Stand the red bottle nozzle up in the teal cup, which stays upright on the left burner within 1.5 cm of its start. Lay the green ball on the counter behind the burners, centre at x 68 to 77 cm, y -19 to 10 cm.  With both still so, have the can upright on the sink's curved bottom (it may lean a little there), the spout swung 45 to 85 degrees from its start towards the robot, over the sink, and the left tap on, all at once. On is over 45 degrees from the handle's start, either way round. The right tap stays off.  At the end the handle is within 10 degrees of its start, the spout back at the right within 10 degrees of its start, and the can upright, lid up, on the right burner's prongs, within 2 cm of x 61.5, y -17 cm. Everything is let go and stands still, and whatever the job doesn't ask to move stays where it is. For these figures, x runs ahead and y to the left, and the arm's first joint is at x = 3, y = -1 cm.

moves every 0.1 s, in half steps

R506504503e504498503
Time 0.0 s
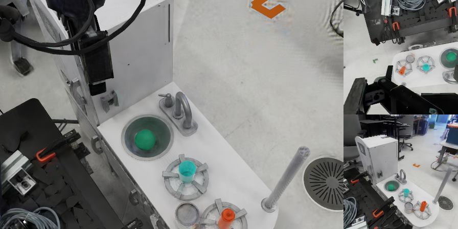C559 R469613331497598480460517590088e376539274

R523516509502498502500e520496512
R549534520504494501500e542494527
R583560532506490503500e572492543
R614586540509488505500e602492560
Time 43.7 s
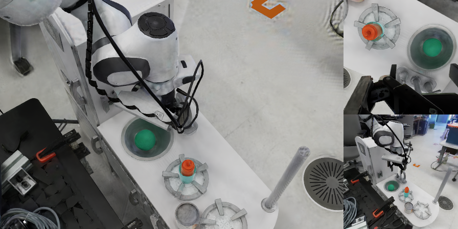C559 R492727379500600499411501546078e414582347

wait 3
R500504500e506502499
R501520496496500500500e514510500
R501546492492498499500e529524502
R501576490488498500500e547542504
R500606496486496498500e567562502
R501628506490496497500e581578500
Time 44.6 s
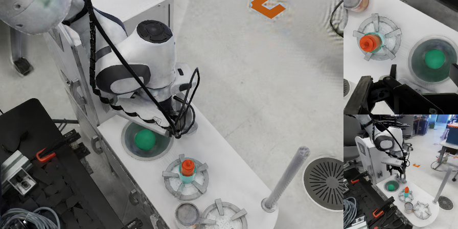C559 R489736376499600491410503544078e418586348

R497640521494496497500e592592495
R489646538502498498500e597598486
R479640557510500499500e598600478
R471628576518502502500e595598470
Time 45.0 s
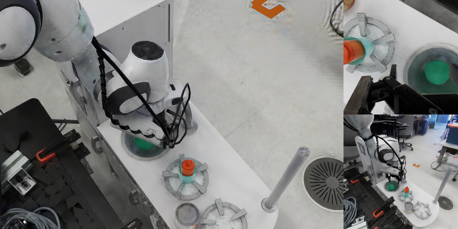C559 R485756378499599488409504542078e430597346

R469610589525504503500e588594465
R472588596529506502500e580586460
R478566597529508502500e568576461
R483546589527508503500e554562465
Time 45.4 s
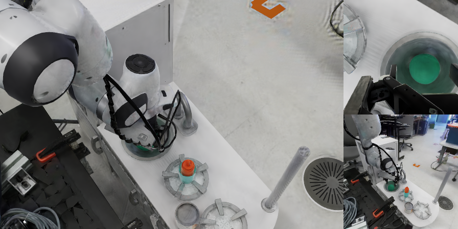C559 R478769387497600497410498544078e440608342

R493528571522508501500e539546473
R501516552516506500500e526532481
R505508538512504500500
R506502532510502499500
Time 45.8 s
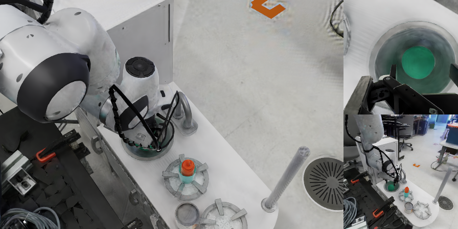C559 R477771392496600502411496545078e444612339

R505500528510502499500
R505500526508502499500
R503502524508502499500
R502502520508500499500
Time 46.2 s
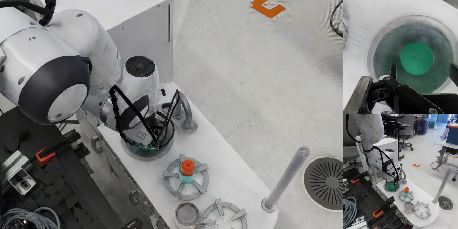C559 R478771394496600504411495546078e444612339

R503504512
R502502504
hold
hold
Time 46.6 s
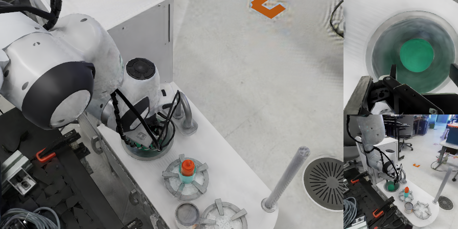C559 R478772395497600506411494546078e445613338

hold
hold
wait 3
R498526500
R498548500
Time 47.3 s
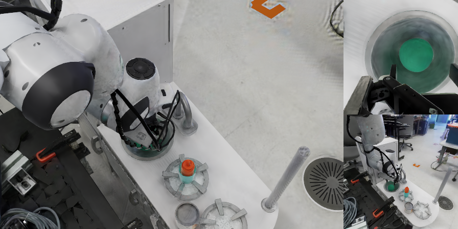C559 R478772395496600507411494546078e445614338

R498558502
R499564504
R501560506
R503552508
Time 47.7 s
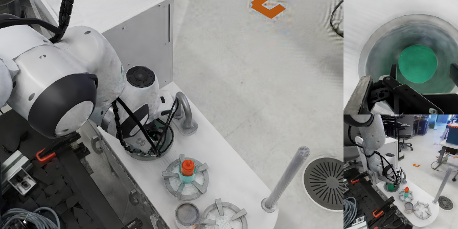C559 R477780395496600506412493546078e445621338

R505544509
R507536509
R507530507
R507528505
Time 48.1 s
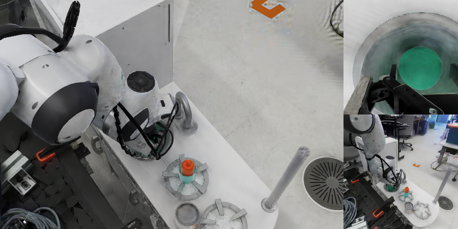C559 R477784395496600507412493547078e445626338

R505526505
R504526503
R502522504
R502516504
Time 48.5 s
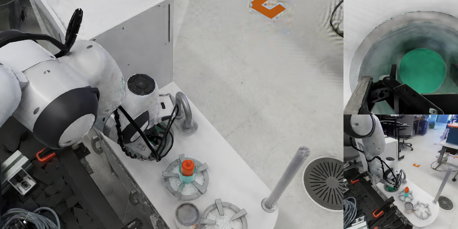C559 R477787395496600507412493547078e445629338

R502510504
R502506502
R502504502
R502504500
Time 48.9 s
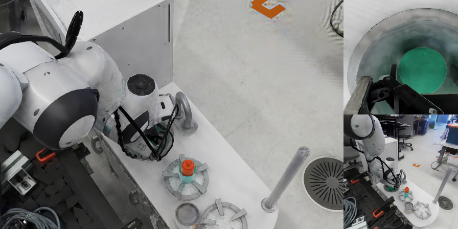C559 R477788396496600507412494546078e444630338

R502504498
R501502496
R501502496
R501500496
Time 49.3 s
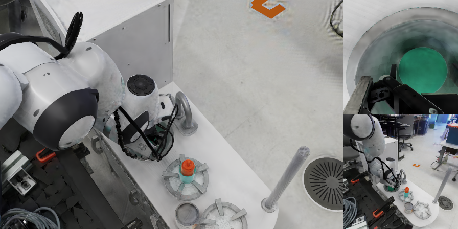C559 R477789396497600507411494545078e444631339

hold
hold
hold
hold
R498498498498502502460
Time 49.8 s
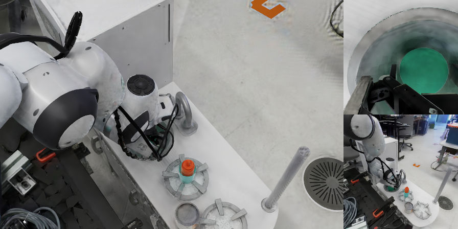C559 R477789396497600507411494545078e444631339

R500498498498502502460
R500498500498502500460
R500498500500502500460
R498498500500502500460
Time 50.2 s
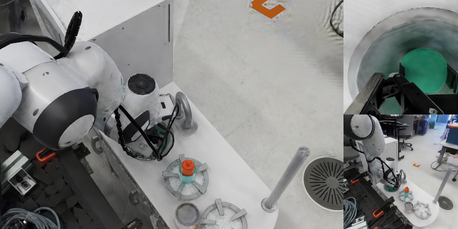C559 R478789396497600506411494545056e444631339

R498498500500502500460
R498498500500502500460
hold
hold
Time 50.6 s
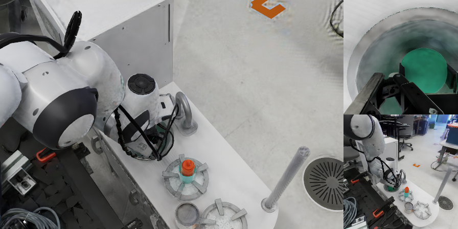C559 R477789396496600506411494546056e444630339

hold
hold
R503470496
R505442495500504500490
R517400488498512500490
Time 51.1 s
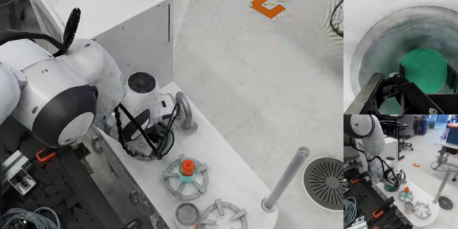C559 R478786396497600506412494547056e444627339

R526366483498520500490
R536348467498530502490
R540342453496534502490
R545354428495538505490
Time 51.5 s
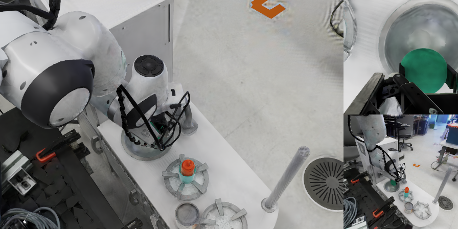C559 R485770396499600507418495558056e445614338

R549366411495540505490
R558384400495540505490
R563398395497540504490
R576404414497540504490
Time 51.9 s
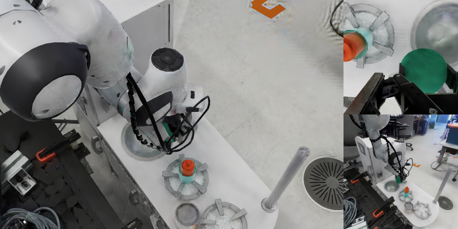C559 R499751383501600504435497576056e447596332

R584408433497540504490
R584420465499536504490
R580432492499532504490
R578446508499530504490
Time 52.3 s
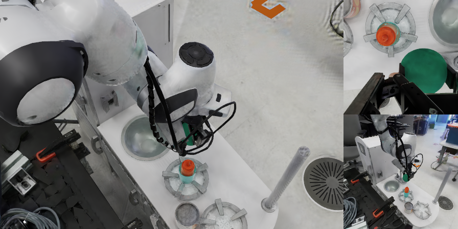C559 R511740376500600503449498586056e448590327

R580484514498532502490
R584518512498536502490
R576540509498532500490
R565574504498530500490
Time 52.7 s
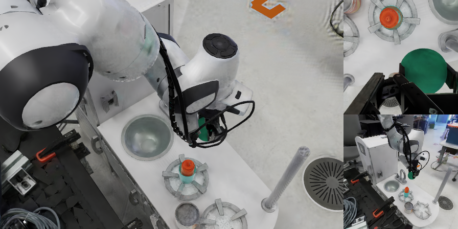C559 R523736377500600502466498594056e450594327

R557596503498528500490
R553610501498528500490
R543586503498518500490
R541586503500518500490
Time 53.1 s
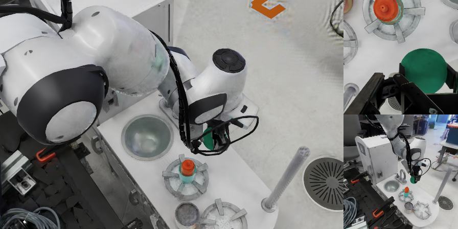C559 R528748376500600500479500598056e453607329

R539588503500520500490
R538592499500522500490
R534578498500516500490
R530576498500512500490
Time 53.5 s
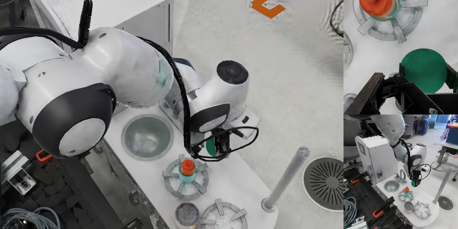C559 R530758376500600500488500599056e454617329

R526566501500510500490
R524560501502508500490
R524554499502506500490
R522548497502506500490
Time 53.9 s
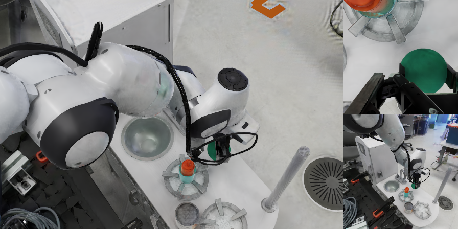C559 R532766376500600499492501600056e454627329

R520542496
R517536494
R515534494500504500490
R515532492500506502490
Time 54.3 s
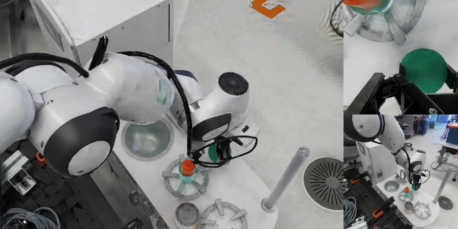C559 R533769376501600499494501600056e453632328

R515532492
R513526492
R513522492
R511518493
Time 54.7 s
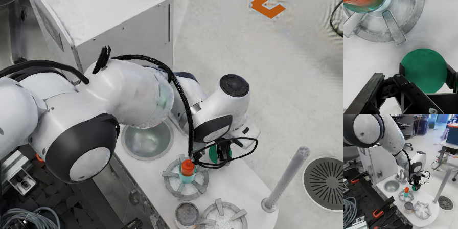C559 R534771376500600499495501600056e453636327

R511514493
R509512491
R509512491
R507512491
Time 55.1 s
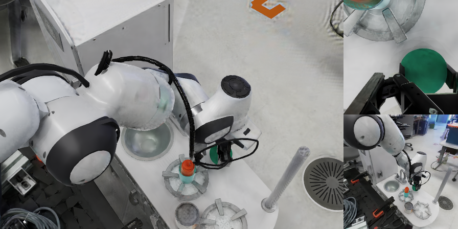C559 R534772376500600499495501600056e453637327

R505508493
R502504500
hold
R497500504
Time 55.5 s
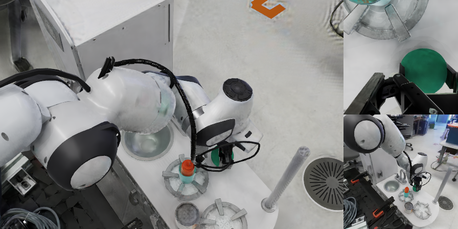C559 R535773375500600499496501600056e453639326

R496500502
R496500502
R496500502
R496500502
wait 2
